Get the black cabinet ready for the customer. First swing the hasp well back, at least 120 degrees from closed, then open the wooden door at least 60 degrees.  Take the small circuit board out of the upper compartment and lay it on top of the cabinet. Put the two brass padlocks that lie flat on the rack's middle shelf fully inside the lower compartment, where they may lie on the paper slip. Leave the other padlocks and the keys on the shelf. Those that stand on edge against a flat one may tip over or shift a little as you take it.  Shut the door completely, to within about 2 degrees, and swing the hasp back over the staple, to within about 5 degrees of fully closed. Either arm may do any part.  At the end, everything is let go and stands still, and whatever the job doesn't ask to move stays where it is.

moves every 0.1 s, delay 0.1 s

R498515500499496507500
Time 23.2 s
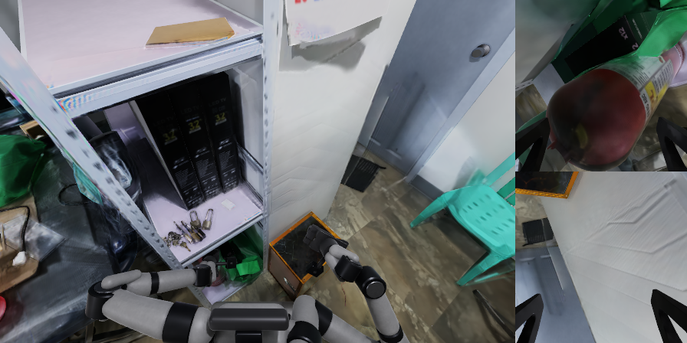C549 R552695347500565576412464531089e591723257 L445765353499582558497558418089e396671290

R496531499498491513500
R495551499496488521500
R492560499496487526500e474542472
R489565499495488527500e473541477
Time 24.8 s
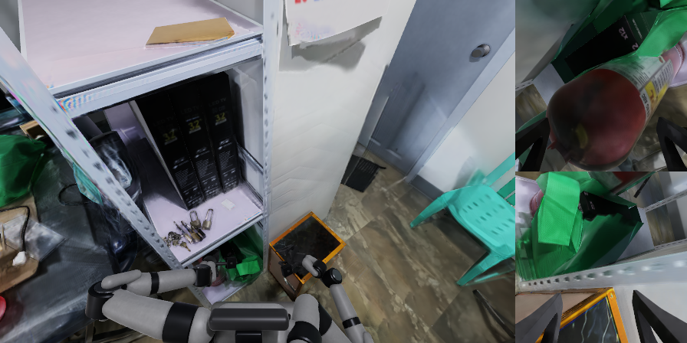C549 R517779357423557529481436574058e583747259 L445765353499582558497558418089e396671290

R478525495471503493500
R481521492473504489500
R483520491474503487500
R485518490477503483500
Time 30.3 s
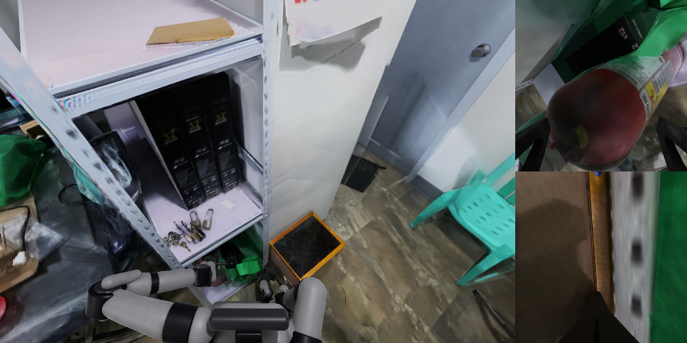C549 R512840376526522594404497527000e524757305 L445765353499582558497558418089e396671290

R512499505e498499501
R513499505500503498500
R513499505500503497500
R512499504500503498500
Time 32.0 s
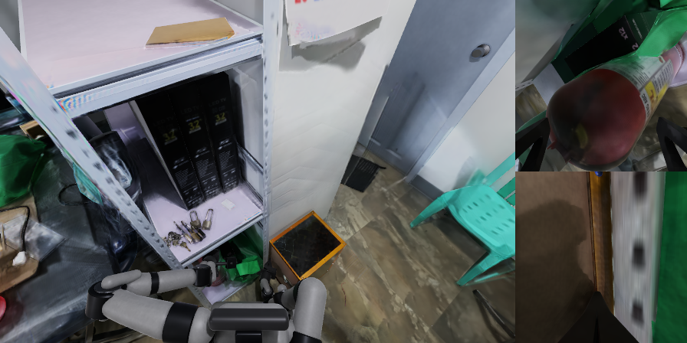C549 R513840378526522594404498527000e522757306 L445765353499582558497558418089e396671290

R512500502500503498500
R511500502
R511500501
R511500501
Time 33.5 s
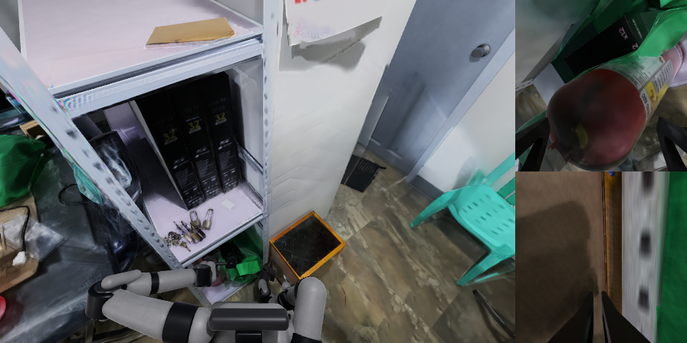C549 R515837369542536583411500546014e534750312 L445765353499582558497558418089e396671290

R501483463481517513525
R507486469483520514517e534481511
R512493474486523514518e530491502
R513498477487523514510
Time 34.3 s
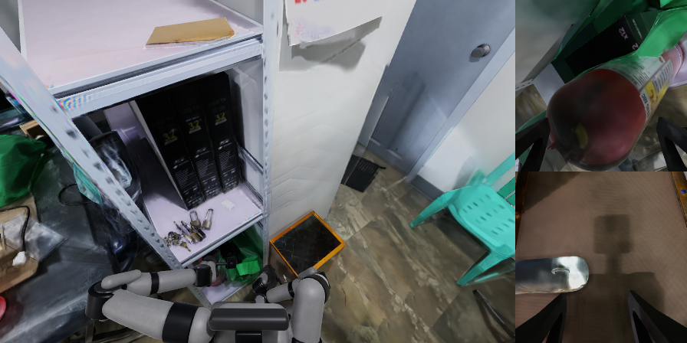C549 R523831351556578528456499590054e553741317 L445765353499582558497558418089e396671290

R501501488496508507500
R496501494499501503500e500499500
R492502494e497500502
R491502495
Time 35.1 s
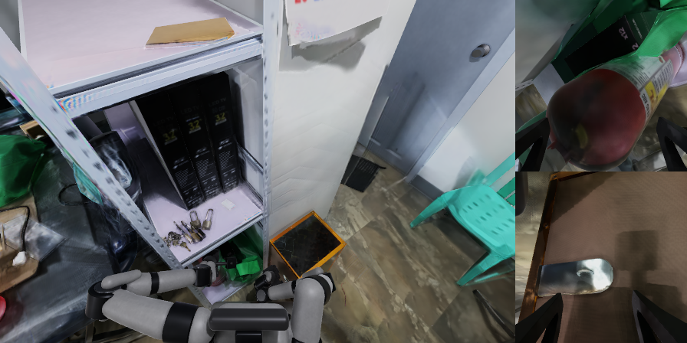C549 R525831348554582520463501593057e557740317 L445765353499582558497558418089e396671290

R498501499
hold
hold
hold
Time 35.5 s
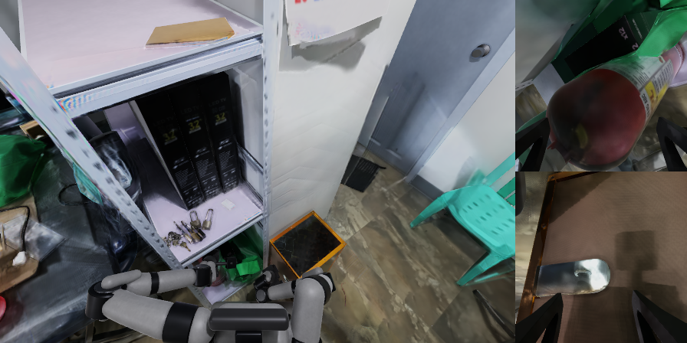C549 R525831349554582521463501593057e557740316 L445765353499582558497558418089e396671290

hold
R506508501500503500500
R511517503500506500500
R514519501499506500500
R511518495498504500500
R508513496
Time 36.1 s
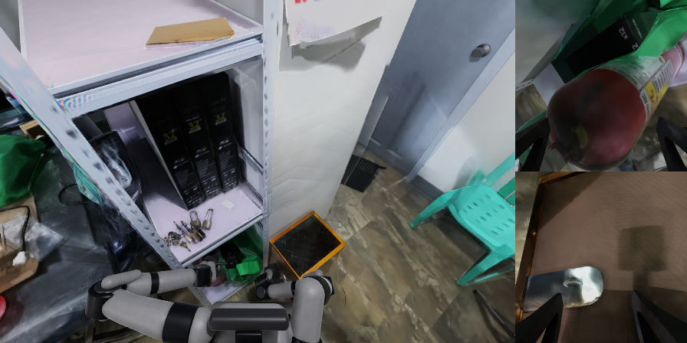C549 R526836352553582520469497595057e556743315 L445765353499582558497558418089e396671290

R509511496
R508510497e499500500
R509510497e499500501
R507505499
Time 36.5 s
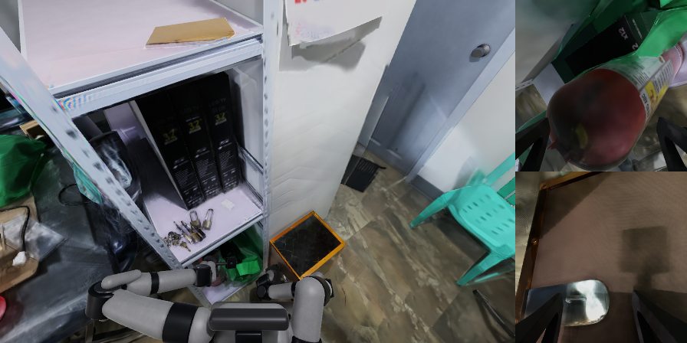C549 R528840351553583518470498595057e556744314 L445765353499582558497558418089e396671290

R505502499
R505502499
R505502499
R505502499
R505502499
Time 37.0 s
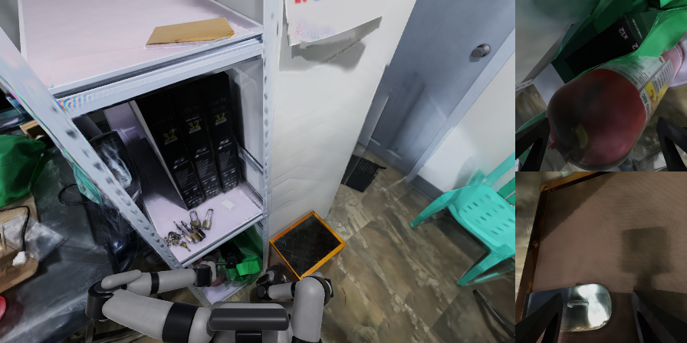C549 R528840351553583518469498595057e556744314 L445765353499582558497558418089e396671290

R504501498
R504501499
R504501499
R504501499
R503501499
R503501499
R503500499
R503500499
R503500500
R502500500
R502500499
R502500499
R502500500
hold
R502500500
R502501499
R504501496
R507500494
R507499496500500499495
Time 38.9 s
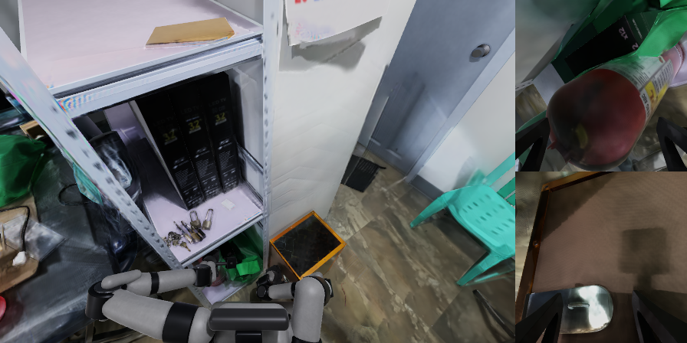C549 R529840350553583519468499595058e556744313 L445765353499582558497558418089e396671290

R505500497500501499495
R502500499499501500492
R498497502500501500492
R496498500500501500492
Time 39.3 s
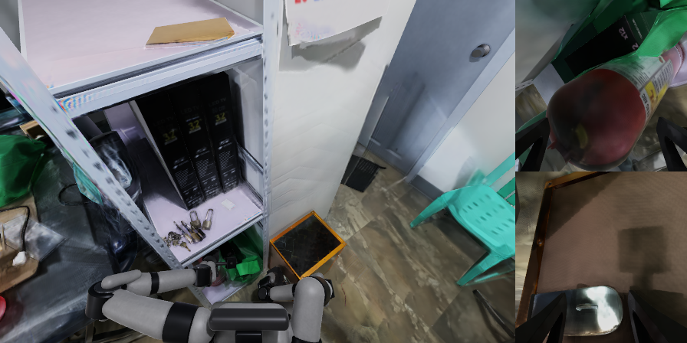C549 R530841349554582518468500595046e556744313 L445765353499582558497558418089e396671290

R496498500500500501492
R495498501500500501492
R495498500500500501492
R495498499500500501492
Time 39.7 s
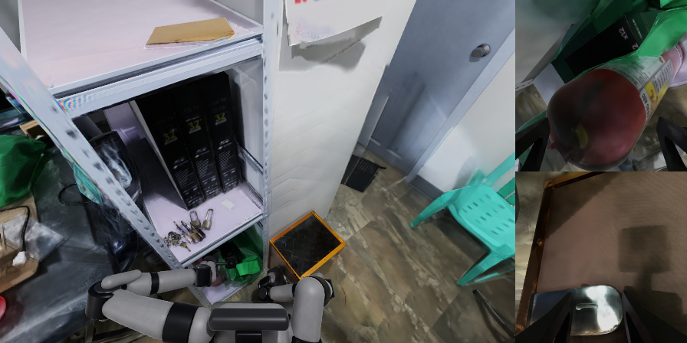C549 R530841349554582519469499595041e556744313 L445765353499582558497558418089e396671290

R495498500500500501495
R496498500500500501495
R492499494499501501506
R488499487
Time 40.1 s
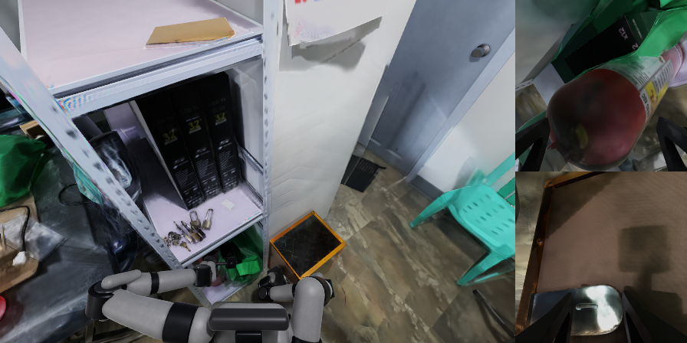C549 R530840349554582518469500595040e556744313 L445765353499582558497558418089e396671290

R484499483
R483501481499499501506
R484500483
R483500485
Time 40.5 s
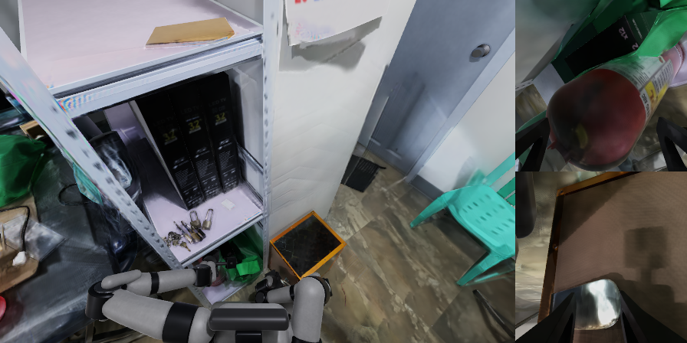C549 R527840342555582516471501596034e554745313 L445765353499582558497558418089e396671290

R489500493501495501518
R491500499501492502518
R496499499500494504510
R499499497499496505500
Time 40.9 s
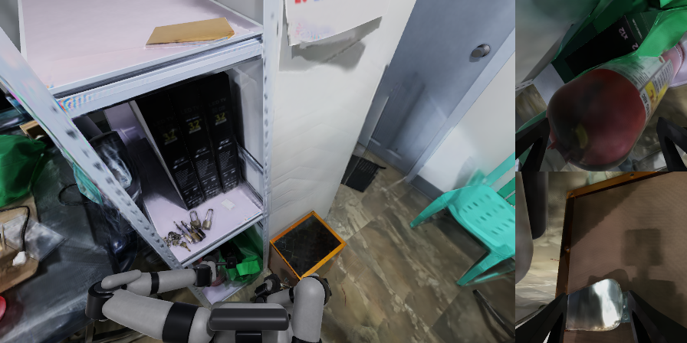C549 R527840339554582519467501594051e555745312 L445765353499582558497558418089e396671290

R497500485499497507500
R492500474498498509500
R492501466496496511500
R496501465495494512500
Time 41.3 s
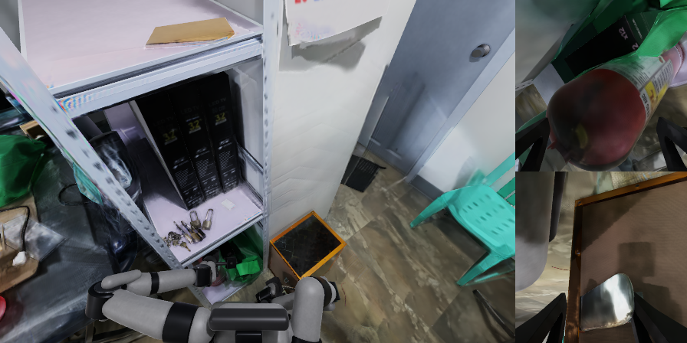C549 R527839332545588518464499593051e564743307 L445765353499582558497558418089e396671290

R504501467494492512495
R508499471495491513495
R514499474496494511500
R518500475495498510500
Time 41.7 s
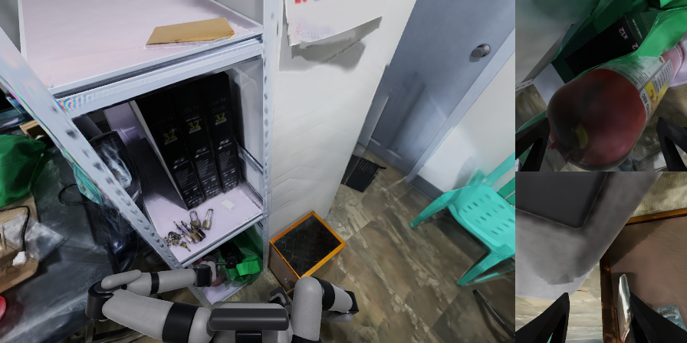C549 R531839320529594515455500590046e576738299 L445765353499582558497558418089e396671290

R515500481496499508500
R513499488499499506500
R503500494500499504500
R494499498
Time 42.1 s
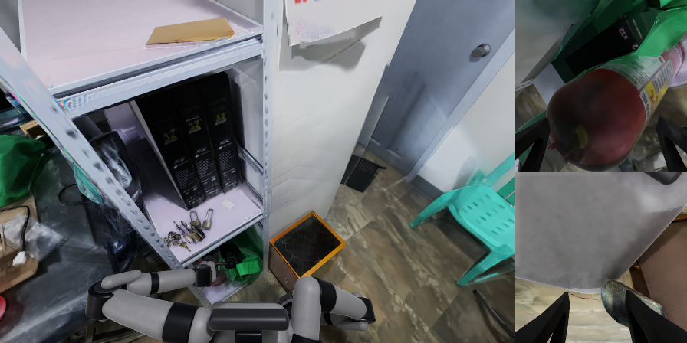C549 R540839314525596511456501590046e584732293 L445765353499582558497558418089e396671290

R489499500500499503500
R488499501500499503500
R488499501501498503500
R488499502501498503500
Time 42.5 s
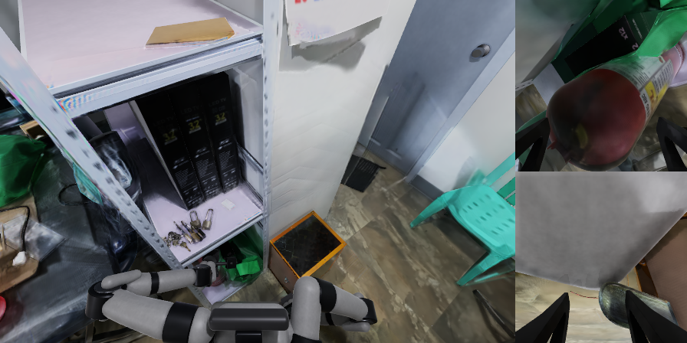C549 R540839314524596510456501590046e584731292 L445765353499582558497558418089e396671290

R490500501
R494500501
R497500500
hold
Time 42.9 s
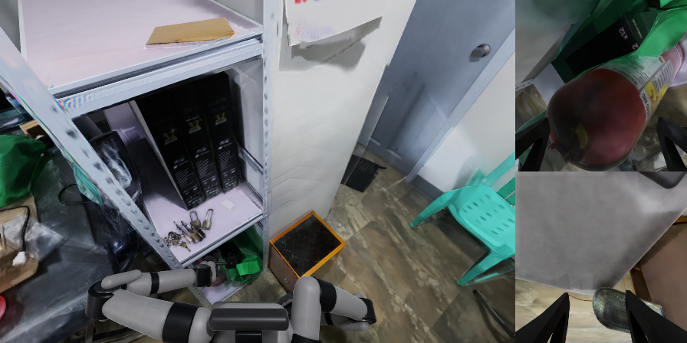C549 R538839314523597511455500589046e584732293 L445765353499582558497558418089e396671290

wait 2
R498488502501500498500
R497476504502500496500
R494473517504501492500
R493476536507502488500
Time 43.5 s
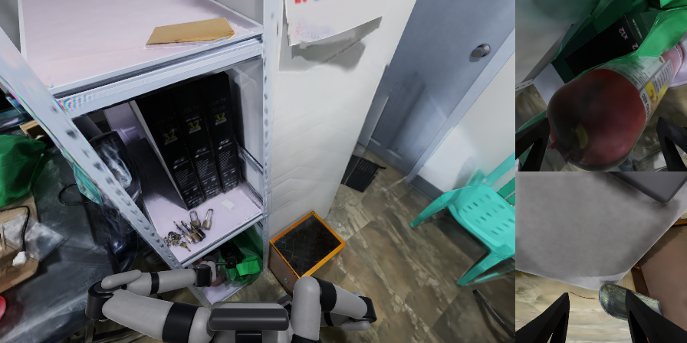C549 R535832315529595512456502590046e580732298 L445765353499582558497558418089e396671290

R486487548508501488500
R485497550508501488500
R485501549508501487500
R483500548508501488500e460514527
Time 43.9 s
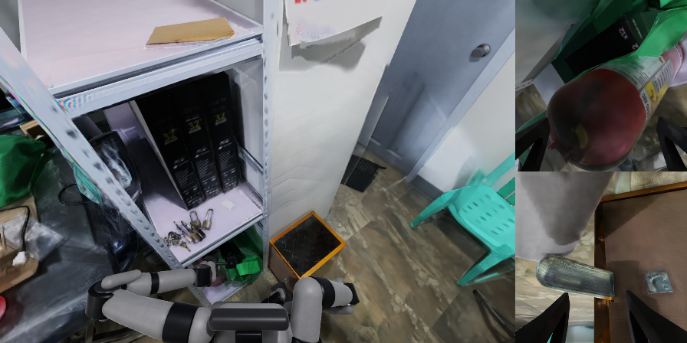C549 R531831331544588519457502590046e570736308 L445765353499582558497558418089e396671290

R484499543507501490500e465511521
R488500535505502491500
R494499521503501495500
R498498510
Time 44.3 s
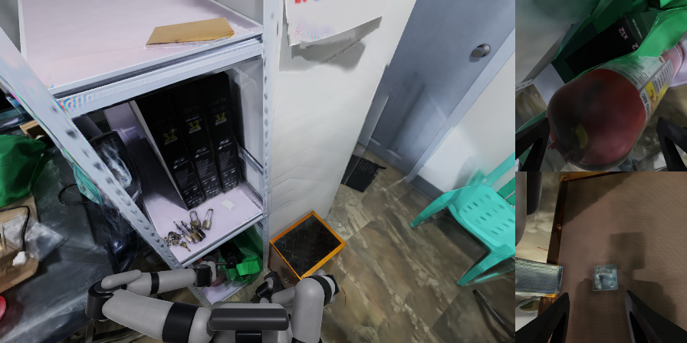C549 R525831344554581525457501590046e559740315 L445765353499582558497558418089e396671290

R502499503
R504499502
R504499502
R504499502
R503499502
R502499502
R501499501
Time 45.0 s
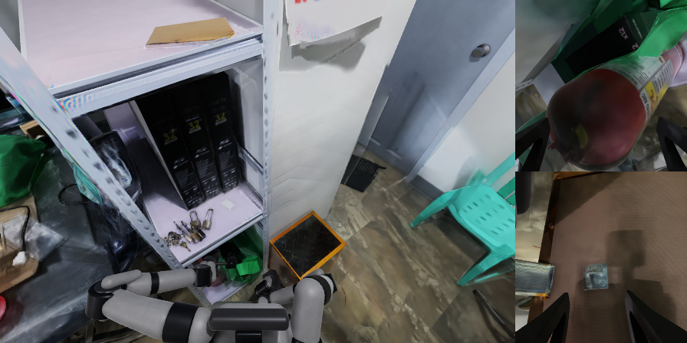C549 R525831344554580525457501590046e558740316 L445765353499582558497558418089e396671290

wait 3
R506507502
R511513503
R515518503
R515522495
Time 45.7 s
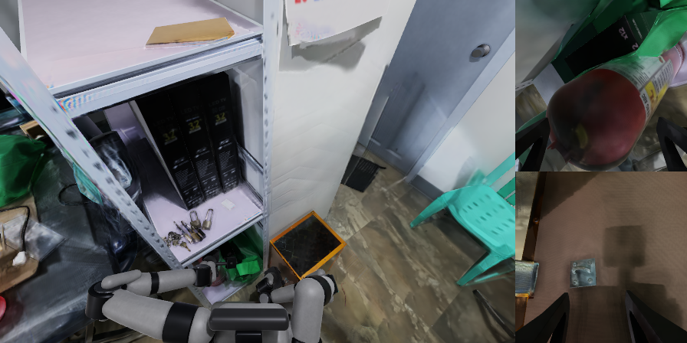C549 R529833349554580527458497591046e559740314 L445765353499582558497558418089e396671290

R511518494
R506512497
R504509499
R505510499
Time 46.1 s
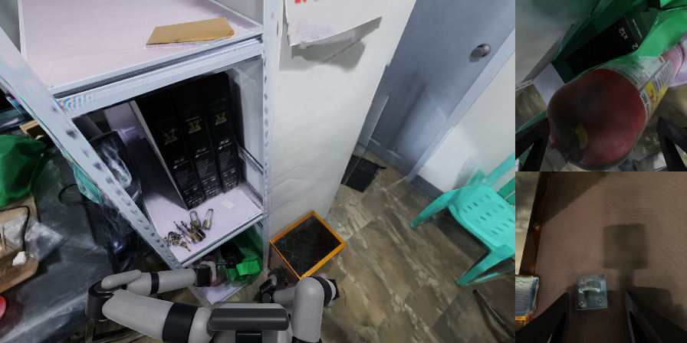C549 R532838348554580527457498590046e560743312 L445765353499582558497558418089e396671290

R505507498
R505504497
R505503497
R505503497
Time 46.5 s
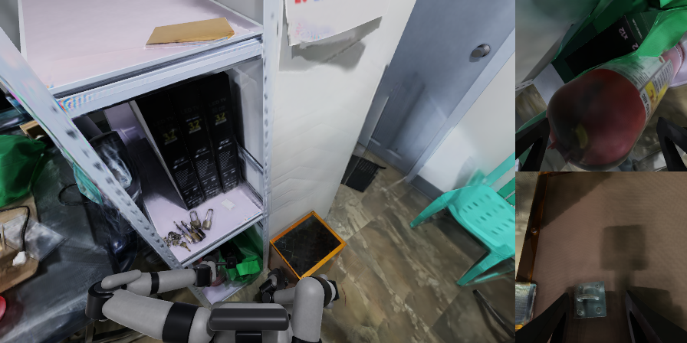C549 R531839349553580527457498590046e560743311 L445765353499582558497558418089e396671290

R505503497
R505503497
R505503498
R504502499
R503501499
R503500500
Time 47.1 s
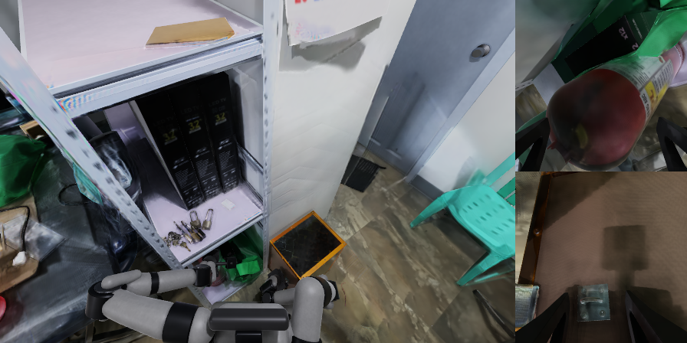C549 R532840348554580526457499590046e560744311 L445765353499582558497558418089e396671290

R502500500
R502500500
R502500500
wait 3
R500500499
R500500499
R499500499500499500495
R499500500501499500495
R499500499500500500491
R499500499500500500491
R499500499500500500491
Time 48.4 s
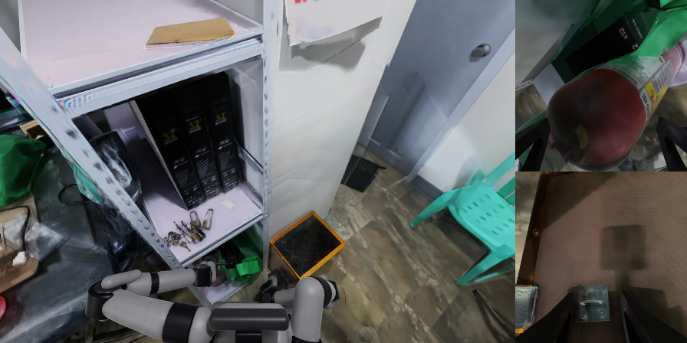C549 R532840348554580527457499590034e560744311 L445765353499582558497558418089e396671290

R499499500500500500491
R499499500500500500491
R498499500501500500491
R496500501501499501491
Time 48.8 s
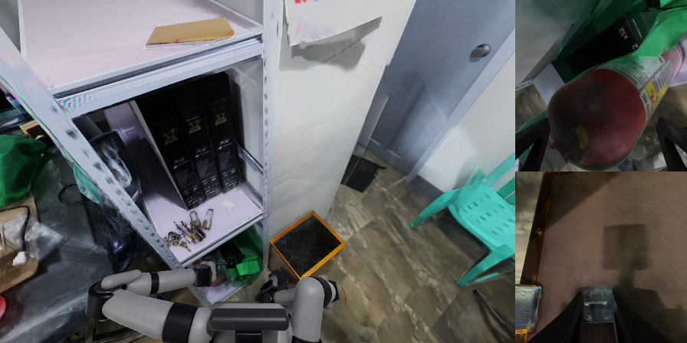C549 R533840347555580525458500591020e560744311 L445765353499582558497558418089e396671290

R495500501500499501491
R495499500500499501491
R496499500500499501495
R496500501500500501495
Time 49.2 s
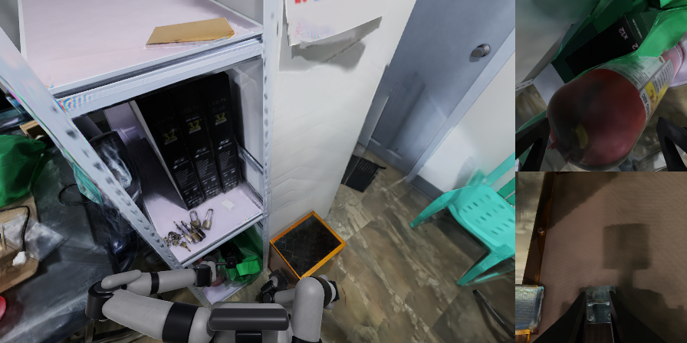C549 R533840347555580525458500591019e560744311 L445765353499582558497558418089e396671290

R489500495500500500495
R479500490500499500505
R472499489
R471499492
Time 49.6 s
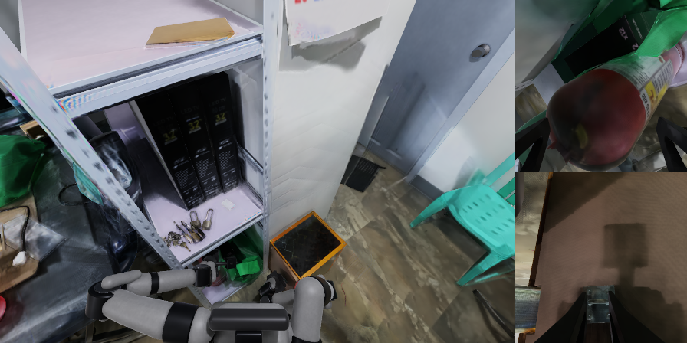C549 R528840344555579526457501590016e557745312 L445765353499582558497558418089e396671290

R471499494501500501505
R469499495
R474499497
R481500498500498503500
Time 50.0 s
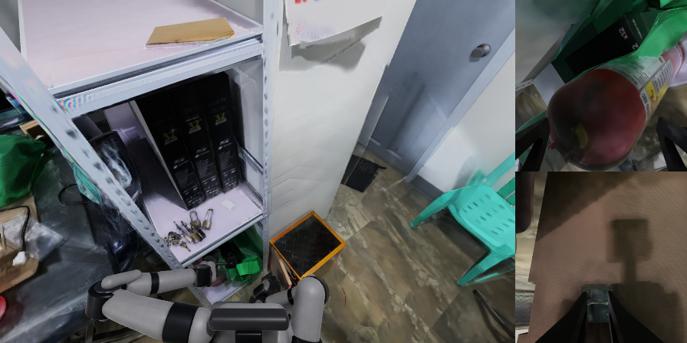C549 R522840342557578524460501592018e551747313 L445765353499582558497558418089e396671290

R488499499500498503500
R489499500500498502505
R489500499
R489500500
R490499500
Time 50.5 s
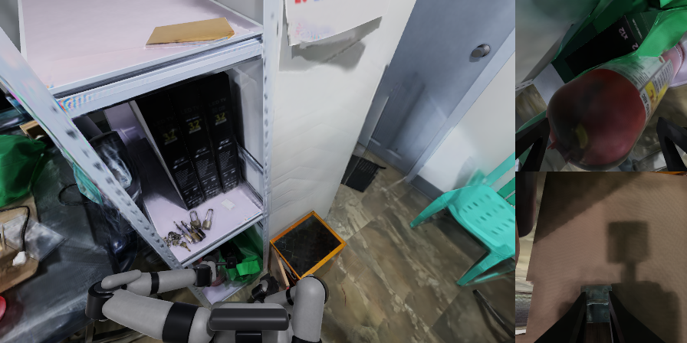C549 R522840342557579524460501591018e550747313 L445765353499582558497558418089e396671290

R491499500
R491500500
R491500500
R492499500
R492499500
R493500501
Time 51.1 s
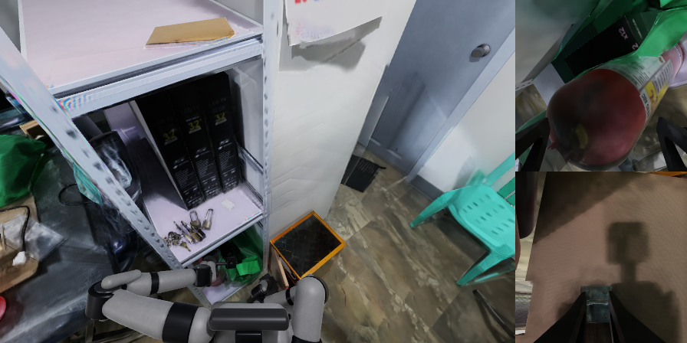C549 R521840342557579524460501591018e550747313 L445765353499582558497558418089e396671290

R493500501
R493500500
R493500500
R493500500
R493500500
R493499500
R493500500
R493500501
R493499501501498502514
R493500500501498502512
R497500500500500501508
R504500499
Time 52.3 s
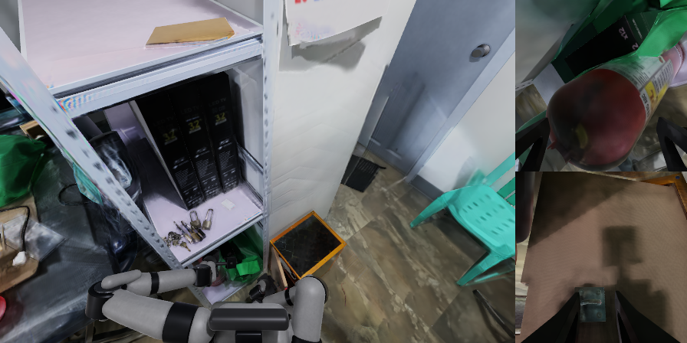C549 R518840342554580526457499590029e550747313 L445765353499582558497558418089e396671290

R505500499
R503500501
R495486497
R489473494
R490454495499495504487
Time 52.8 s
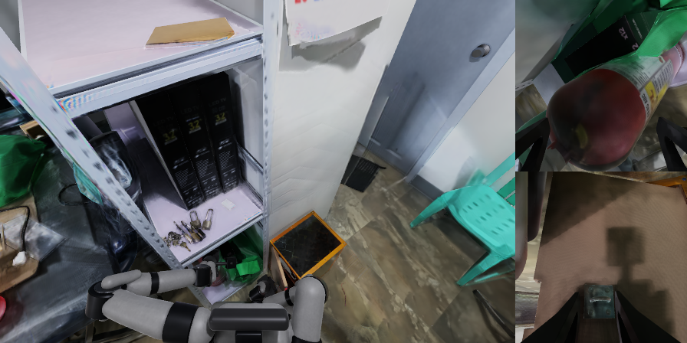C549 R516834337553581525455502590026e552741317 L445765353499582558497558418089e396671290

R493439503498491508487
R505434504497490508484
R515438500496491506492
R518440497495491507490e549440495
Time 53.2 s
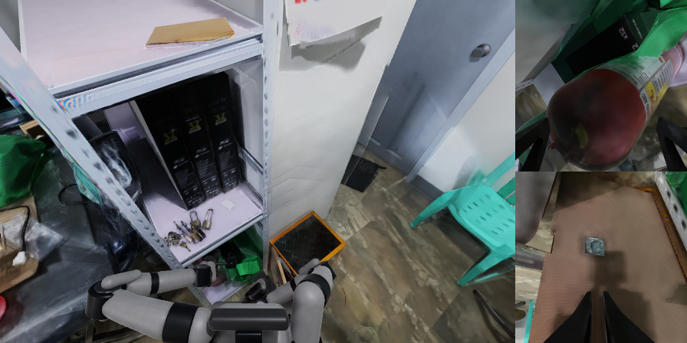C549 R513811336539588526445500583004e561724321 L445765353499582558497558418089e396671290

R519440498494492509500e554437480
R527446502494494509500
R534453504494496508500
R546476505496500503500
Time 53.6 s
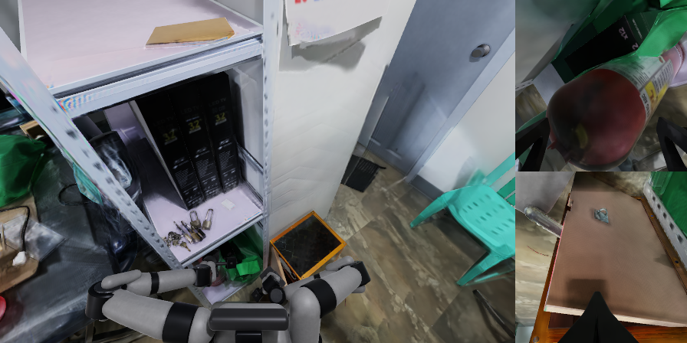C549 R521790335523595520434500575000e580703312 L445765353499582558497558418089e396671290

R550494508
R535515506
R518527502
R500524499
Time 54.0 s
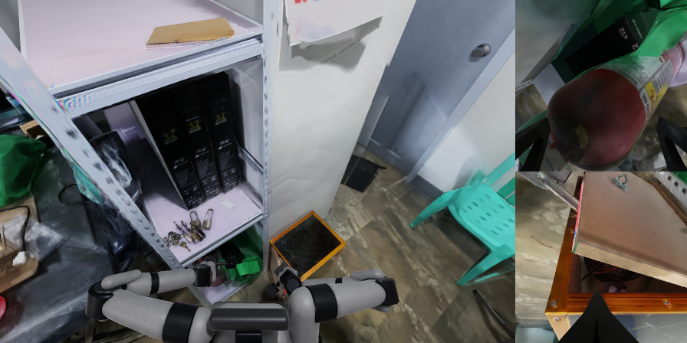C549 R534793337524595520435501576000e588694301 L445765353499582558497558418089e396671290

R491514497
R487506497e491507514
R488504497e491505514
R486502497
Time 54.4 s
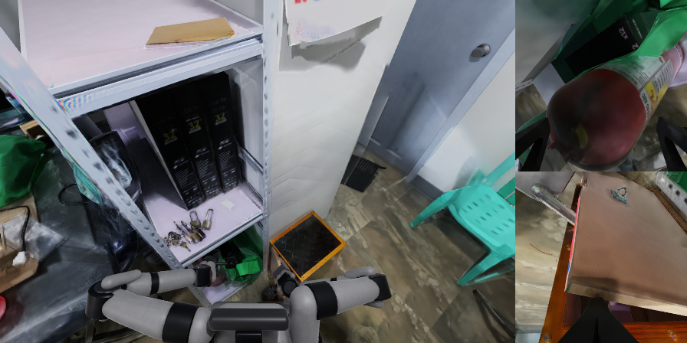C549 R529797335523595519436500576000e586700305 L445765353499582558497558418089e396671290

R485500500
R478500501501498500500
R472501500500495500500
R465500506499490501500
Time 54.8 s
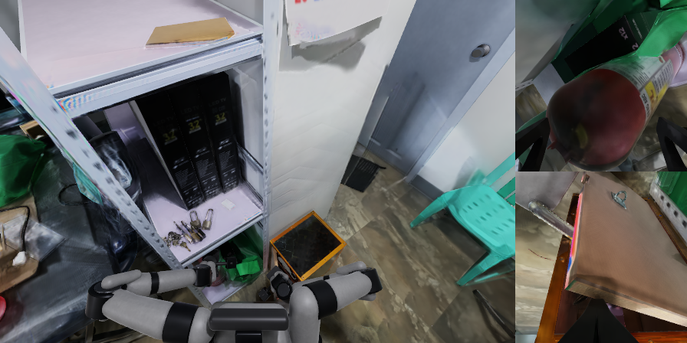C549 R521797335522595520433499575000e581704311 L445765353499582558497558418089e396671290

R462500510499487501500
R462500516499486500500
R463500520499486500500
R468499524499486501500
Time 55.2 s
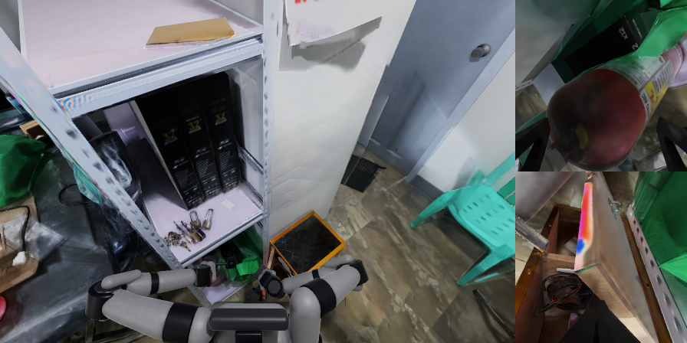C549 R505797340516596522420500560000e575708318 L445765353499582558497558418089e396671290

R472499525499486501500
R480500524499487500500
R484500524500487500500
R513503509504495498516
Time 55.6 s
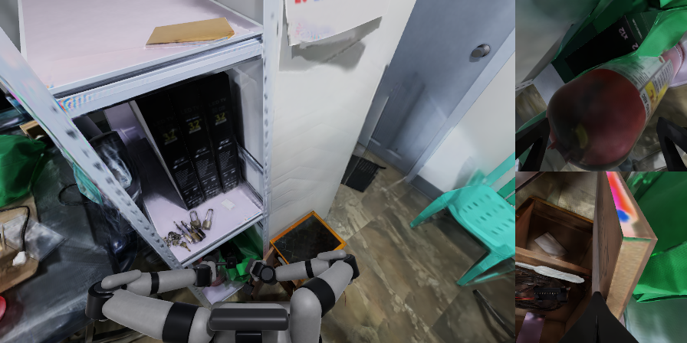C549 R497798349512597522410501543000e571708322 L445765353499582558497558418089e396671290

R539507496508503496516
R553516493514512490540
R549519504521516487540e496520497
R536517506520514488540e487526503
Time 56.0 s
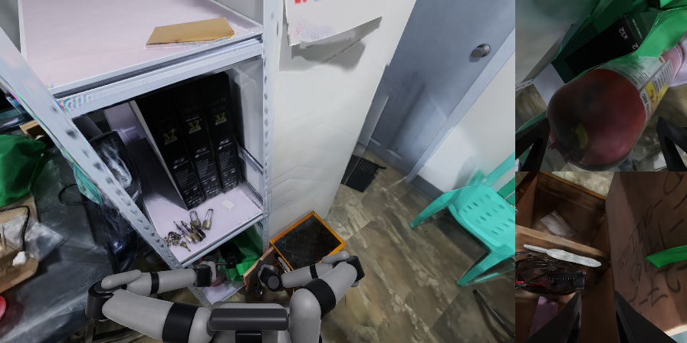C549 R514801350527587541416500554045e572709320 L445765353499582558497558418089e396671290

R528518500515512491540
R514510500508506495530
R501503501502501499514
hold
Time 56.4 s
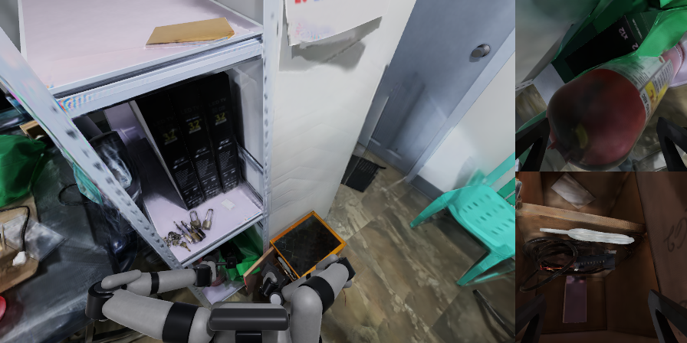C549 R522806350539579548422500563087e568715321 L445765353499582558497558418089e396671290

hold
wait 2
R509507508506498496500
R519515515511495492500
R527523518513494490500
